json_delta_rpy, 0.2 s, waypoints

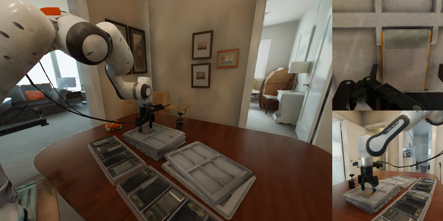R 625 216 56, -4 -1 -100, -99 -16 4, 88. Camera 181 -494 438, 64 72 -29, 74 -67 -2

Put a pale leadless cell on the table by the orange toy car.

{"arm": {"position": {"x": 2.3, "y": 3.0, "z": -0.7}, "rotation": {"roll": -0.6, "pitch": -1.0, "yaw": 0.1}}}
